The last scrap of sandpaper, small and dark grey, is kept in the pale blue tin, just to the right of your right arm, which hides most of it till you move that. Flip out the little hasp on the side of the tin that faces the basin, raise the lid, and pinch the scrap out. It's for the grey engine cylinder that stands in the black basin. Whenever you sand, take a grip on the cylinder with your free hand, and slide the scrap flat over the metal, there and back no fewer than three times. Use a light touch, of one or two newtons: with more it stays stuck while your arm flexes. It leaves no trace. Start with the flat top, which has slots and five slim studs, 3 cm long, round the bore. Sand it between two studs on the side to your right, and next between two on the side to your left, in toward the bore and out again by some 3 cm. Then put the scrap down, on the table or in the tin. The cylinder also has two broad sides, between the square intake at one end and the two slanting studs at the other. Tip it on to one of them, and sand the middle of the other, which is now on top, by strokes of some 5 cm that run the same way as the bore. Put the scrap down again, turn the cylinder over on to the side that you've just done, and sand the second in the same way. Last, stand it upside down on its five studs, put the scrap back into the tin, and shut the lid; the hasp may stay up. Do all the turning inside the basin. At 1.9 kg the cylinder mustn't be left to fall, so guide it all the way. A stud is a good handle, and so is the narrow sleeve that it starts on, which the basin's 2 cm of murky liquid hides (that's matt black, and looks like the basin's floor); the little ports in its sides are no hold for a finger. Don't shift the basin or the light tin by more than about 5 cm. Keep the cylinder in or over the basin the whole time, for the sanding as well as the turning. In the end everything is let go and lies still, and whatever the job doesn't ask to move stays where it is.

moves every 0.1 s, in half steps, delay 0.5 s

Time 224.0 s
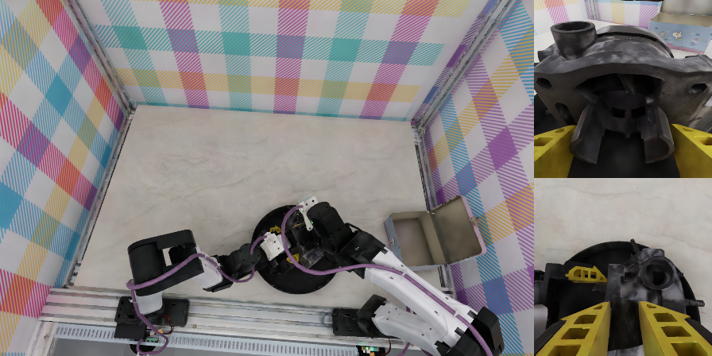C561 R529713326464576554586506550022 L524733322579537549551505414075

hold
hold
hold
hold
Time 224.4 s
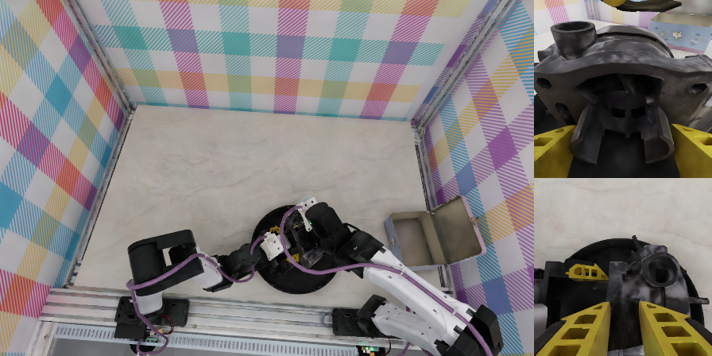C561 R528714326464577553587507549022 L524733322579537549551505414075

R496502501502500502500
R490502502505500503500
R492510500502500502500
R496520499
R498520502
R499520506
R505528503
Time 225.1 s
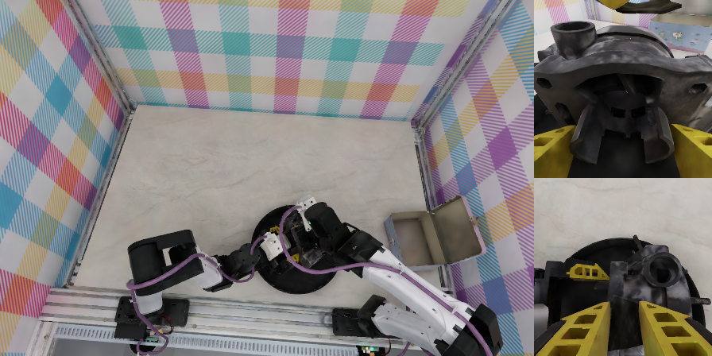C561 R528714326464577552587507550022 L524733322579537549551505414075

R508534500
R508532500
R508524500500502498500
R520520508
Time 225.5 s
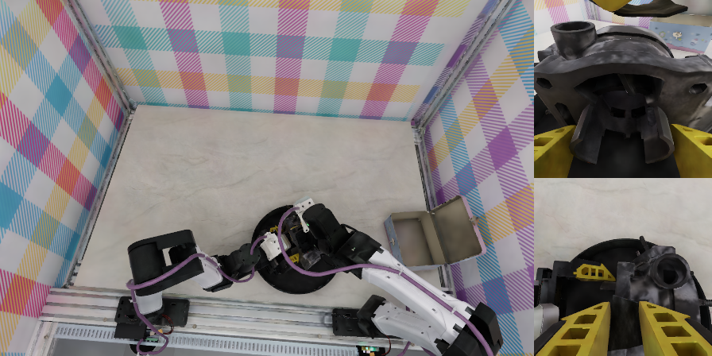C561 R526714325462577552586508551022 L524733322579537549551505414075

R535524512499502496500
R549524519
R558522523
R558520523
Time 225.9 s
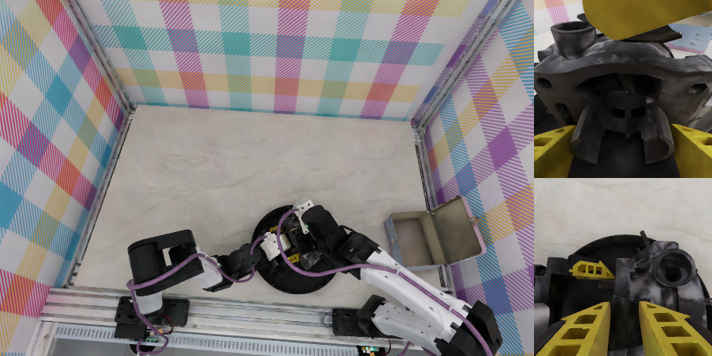C561 R526716325463577552586507550022 L524733322579537549551505414075

R557518521502494498500
R546514516502490500500
R537514511502490500500
R509512494502488500500
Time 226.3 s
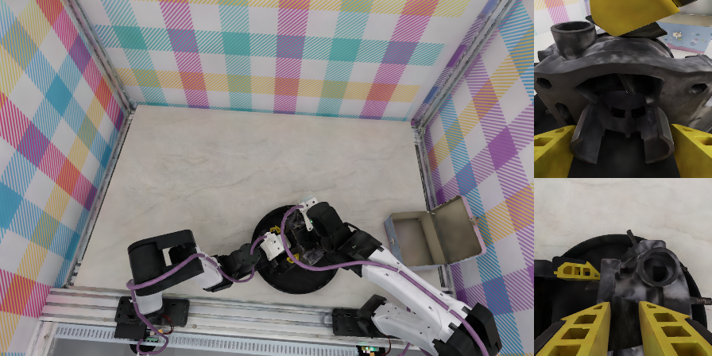C561 R531718328465578552588508547022 L524733322579537549551505414075

R486512482502490500500
R466512470502492500500
R457510466
R459510465
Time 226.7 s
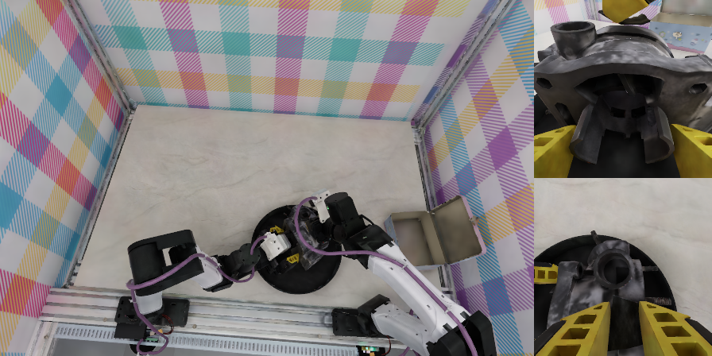C561 R539718333467579552589508545022 L524733322579537549551505414075

R468508472504508497500
R478508480504512497500
R485508487504512497500
R513508506504514497500
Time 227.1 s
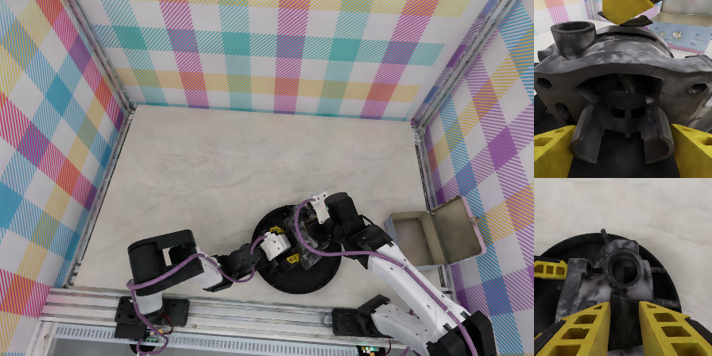C561 R536718330463578550585508551022 L524733322579537549551505414075

R534508520504512497500
R553510530506510497500
R562510537504508497500
R561512531
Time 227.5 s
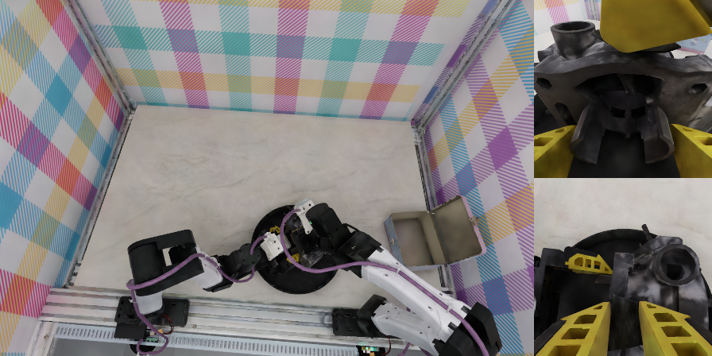C561 R527718324461579548584509554022 L524733322579537549551505414075

R556512526504494497500
R546512517504492497500
R537514511504490499500
R509512494502490500500
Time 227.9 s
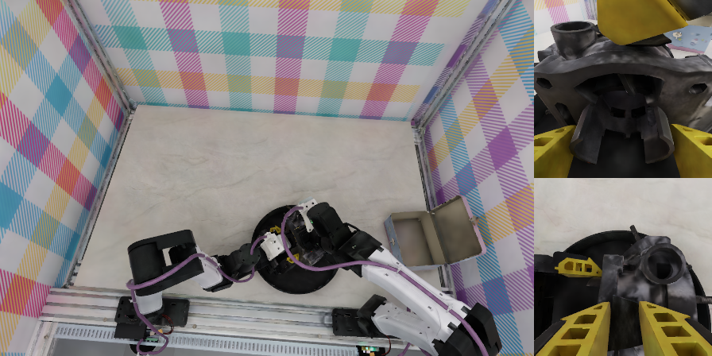C561 R531718327464579551587508548022 L524733322579537549551505414075

R486512482502490500500
R466510472502492500500
R457510466
R461508467
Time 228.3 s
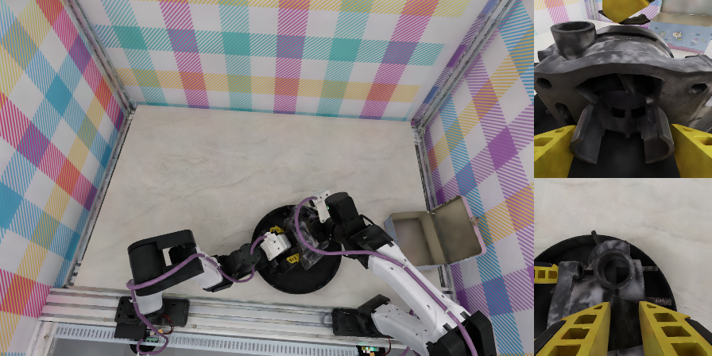C561 R539718332467579552589508545022 L524733322579537549551505414075

R468508472504508497500
R478506480504512497500
R483506487504512497500
R511506506504514497500
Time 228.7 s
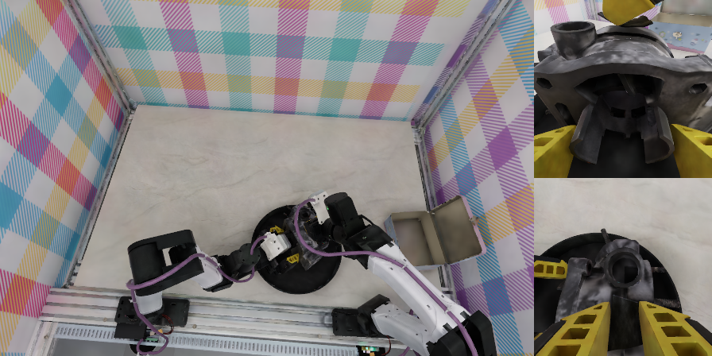C561 R536718330463578549585508551022 L524733322579537549551505414075

R532508520504512497500
R553508532506510497500
R562510537504508497500
R561510531
